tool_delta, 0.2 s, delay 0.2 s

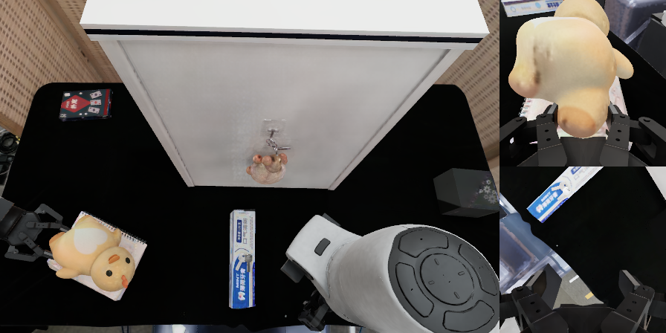R 132 533 -2, 1 100 -1, 65 0 76, 85. L -465 756 92, 74 60 -32, -38 -2 -92, 50. Camera 800, 1 93 37, 100 -1 0

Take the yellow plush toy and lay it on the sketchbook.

R495497501499502497501 L492500494500496502535
